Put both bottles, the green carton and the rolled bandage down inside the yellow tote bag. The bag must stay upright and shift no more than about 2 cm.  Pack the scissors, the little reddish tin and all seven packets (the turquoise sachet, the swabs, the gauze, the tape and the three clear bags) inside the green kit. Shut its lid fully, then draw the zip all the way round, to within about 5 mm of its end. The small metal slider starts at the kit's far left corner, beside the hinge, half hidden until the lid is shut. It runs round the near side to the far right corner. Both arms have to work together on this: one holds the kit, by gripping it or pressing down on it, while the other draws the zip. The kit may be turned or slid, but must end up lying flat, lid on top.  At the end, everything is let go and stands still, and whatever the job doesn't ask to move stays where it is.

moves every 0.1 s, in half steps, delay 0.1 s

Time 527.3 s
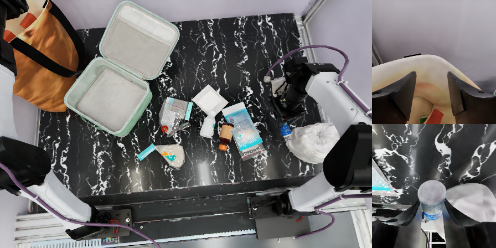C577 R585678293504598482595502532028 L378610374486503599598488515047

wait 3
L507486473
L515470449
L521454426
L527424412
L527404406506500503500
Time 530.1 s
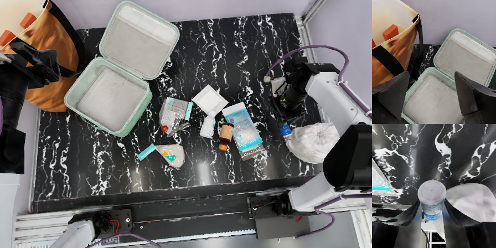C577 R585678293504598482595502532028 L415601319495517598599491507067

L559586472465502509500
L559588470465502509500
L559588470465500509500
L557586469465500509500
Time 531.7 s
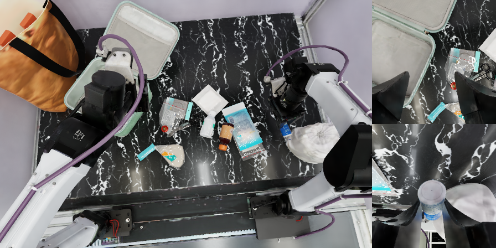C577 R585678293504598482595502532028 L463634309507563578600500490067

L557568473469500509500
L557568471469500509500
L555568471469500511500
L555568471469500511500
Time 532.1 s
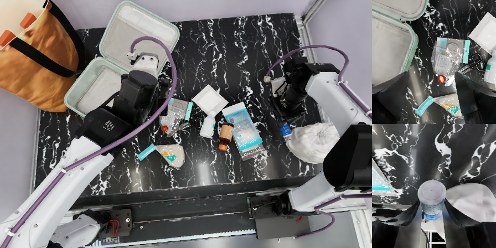C577 R585678293504598482595502532028 L475642307509572569599501486067

L555568471469500511500
L553568469469500511500
L553568469469502511500
L553568467467502511500
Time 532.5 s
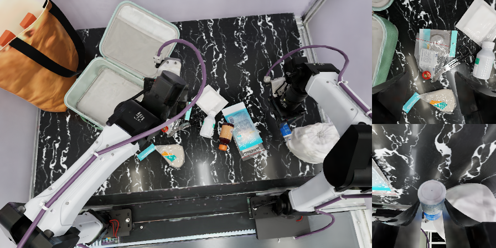C577 R585678293504598482595502532028 L486649305510579560599501483067

L556570465467504511500
L558570462465504511500
L558572460465506513500
L556570457465506513500
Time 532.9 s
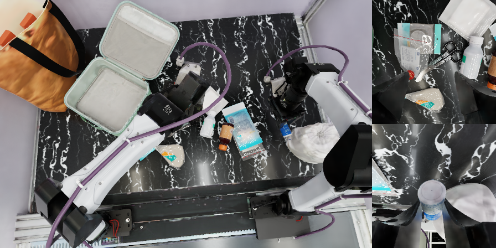C577 R585678293504598482595502532028 L498657303510585551598501480067

L554570457463506512500
L547568454465504513500
L536562457467504513500
L524556456469504513500
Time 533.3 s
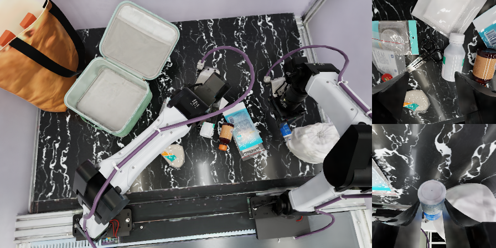C577 R585678293504598482595502532028 L510664301511591541597499476067

L506542462475502512500
L499536466477500512500
L497532466479500512500
L503532470481502512500
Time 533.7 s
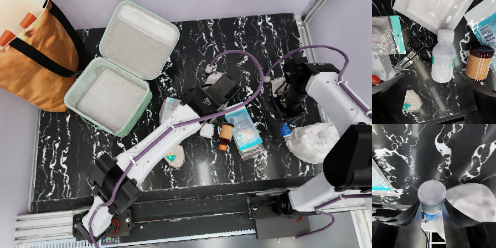C577 R585678293504598482595502532028 L515668300511593534597498474067

L501536468481502512500
L497538466481502514500
L495534467481502512500
L495532471481500512500
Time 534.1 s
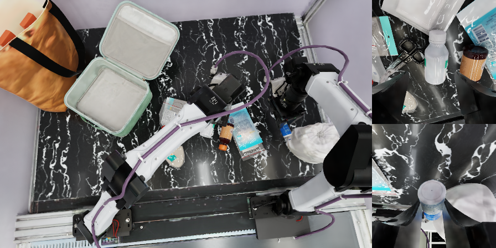C577 R585678293504598482595502532028 L519670299511594531596498473067

L493532471483500512500
L489528471483500512500
L483528470485500513500
L481522472487500513500
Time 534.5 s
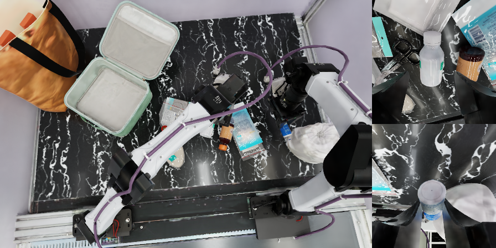C577 R585678293504598482595502532028 L521672298511595529596498473067

L480520476487500511500
L480520476487500511500
L482520476489500511500
L484520480489500509500
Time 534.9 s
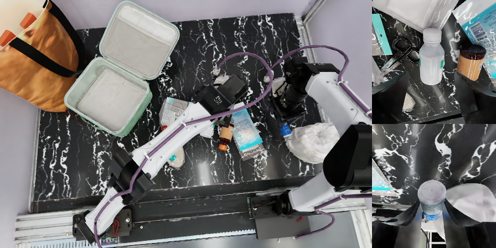C577 R585678293504598482595502532028 L520672297510596527596498473067

L487516485493500507500
L491510489495500506500
L495504493
L496504498
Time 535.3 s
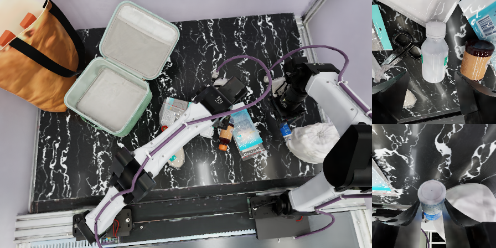C577 R585678293504598482595502532028 L519674295506597524596500473067

hold
hold
hold
hold
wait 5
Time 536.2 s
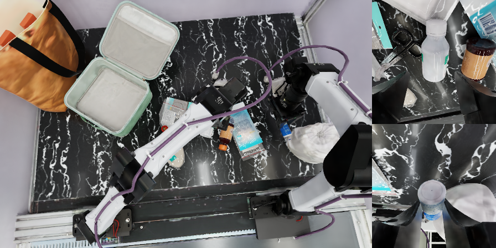C577 R585678293504598482595502532028 L518674295506597523596501473067

hold
hold
hold
L504520498500502498489
L509544495500504498489
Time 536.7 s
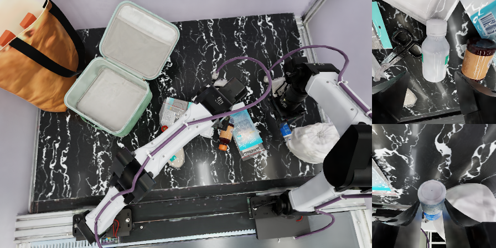C577 R585678293504598482595502532028 L518675295505597523596501473066

L510546497502504498492
L518528504505504494500
L521512510509504491500
L519514512507502493500
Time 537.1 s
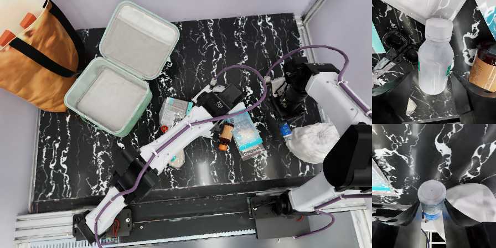C577 R585678293504598482595502532028 L517683293503598521596503472057

L513518509507502495500
L515512510507502493500
L513510509505502494500
L511500507505502494500
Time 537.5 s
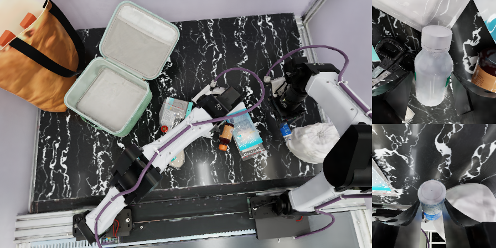C577 R585678293504598482595502532028 L518687293504598521596502472057

L513496507505502494500
L513496507505502494500
L513496507505502494460
L513496507505502494460
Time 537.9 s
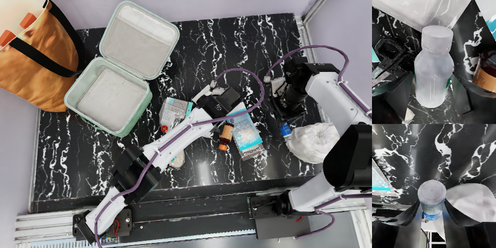C577 R585678293504598482595502532028 L518687293504598521596502472051

L512496505505502494460
L508494505502502496460
L508494505502502496460
L508496505502502496460
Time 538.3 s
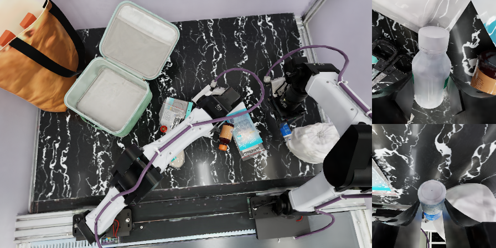C577 R585678293504598482595502532028 L518687294505597522596502472045

L508480505
L508464503
L497438494
L485412484
L484416482
L485418484
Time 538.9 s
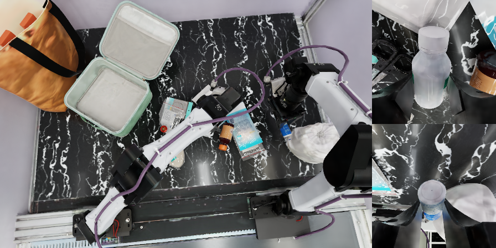C577 R585678293504598482595502532028 L518687294505597523596502472045

L489430487
L489448487
L487456487
L489456487
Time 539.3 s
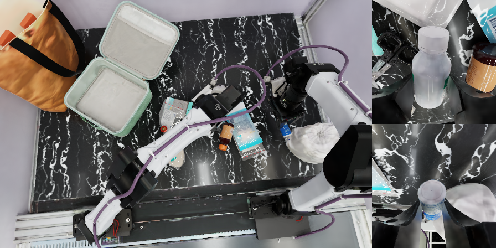C577 R585678293504598482595502532028 L518682293506597524596501472045

L491458489
L497462494
L500476498
L502492500
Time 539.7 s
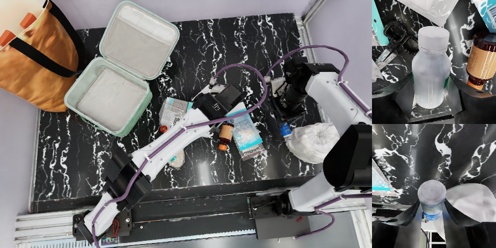C577 R585678293504598482595502532028 L516677292506597523596501471045

L502502502
L502506502
L504506504
L504506504
L477490506508496503490
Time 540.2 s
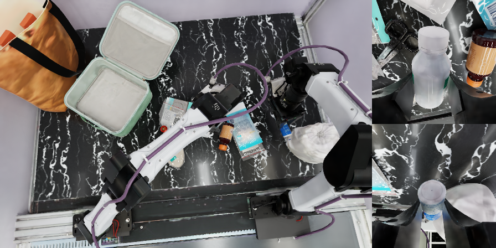C577 R585678293504598482595502532028 L516676291506597523596501471045

L449476507516490504490
L445476507516490506490
L436458516526488505490
L437450532532484501490
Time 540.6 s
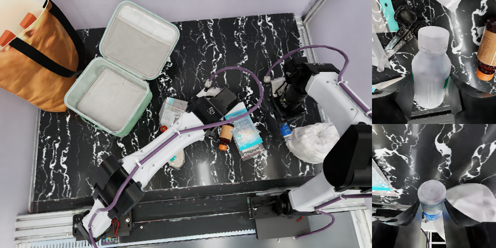C577 R585678293504598482595502532028 L511674289504597525596504472045

L437468530528484503490
L428468533528482505490
L426466537532480505490
L435478532525482507490
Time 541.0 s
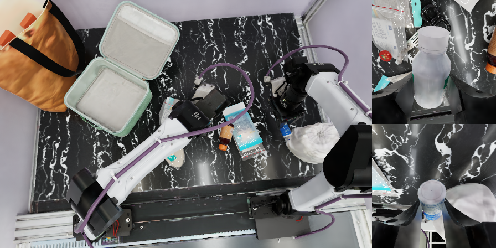C577 R585678293504598482595502532028 L503666289502594535597507476045

L429468531527480507490
L426462535532480505490
L433476530528482505490
L425468529529480507490
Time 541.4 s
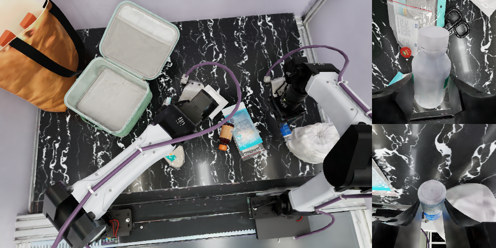C577 R585678293504598482595502532028 L495662290499591543598510481045

L422464535531480507490
L433476532527482507490
L423470531527480509490
L420466532531480509490
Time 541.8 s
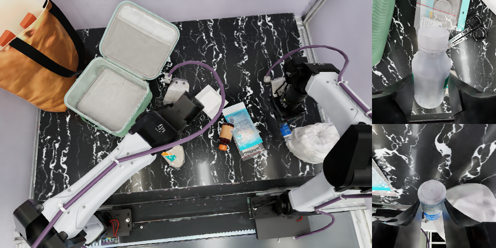C577 R585678293504598482595502532028 L485656291494586551599513489045

L431476527527484509490
L423470529529482509490
L420464532531480509490
L431472529527482509490
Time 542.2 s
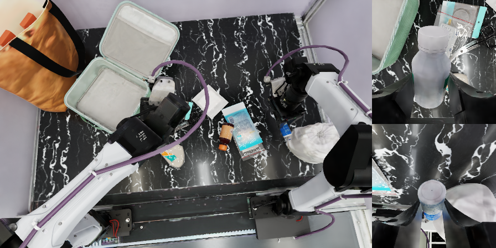C577 R585678293504598482595502532028 L475650292490580560599516496045

L423468529529480511490
L419464530531480511490
L429476527525482511490
L421468528527480511490
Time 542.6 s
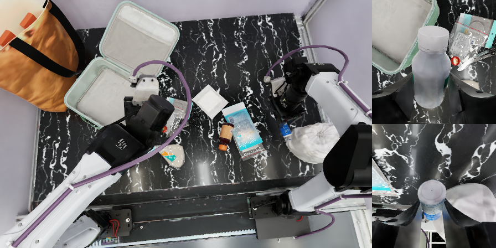C577 R585678293504598482595502532028 L466645293484573567598518504045

L421464528531480511490
L431474525527482511490
L423468525529482511490
L421460528531480509490
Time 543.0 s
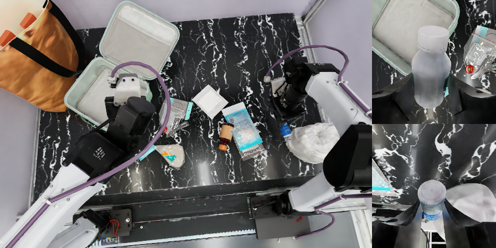C577 R585678293504598482595502532028 L456639294479566572598519511045

L429472527525482509490
L423464527527480509490
L423462529529480511490
L433472526525482511490
